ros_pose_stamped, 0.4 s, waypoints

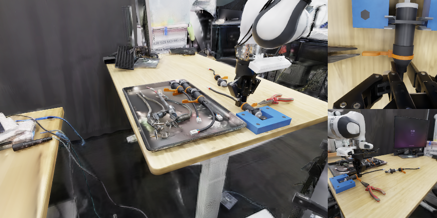R 478 -91 26, -3 1 -100, 33 94 0, 22. Camera 206 534 346, 66 -58 -48, -67 -74 -3
pose: {position: {x: 0.4781, y: -0.0914, z: 0.0262}, orientation: {x: -0.167, y: -0.986, z: -0.001, w: 0.013}}
gripper: {position: 0.0223}

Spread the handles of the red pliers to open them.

pose: {position: {x: 0.4784, y: -0.0907, z: 0.0492}, orientation: {x: -0.172, y: -0.985, z: -0.004, w: 0.016}}
gripper: {position: 0.0435}
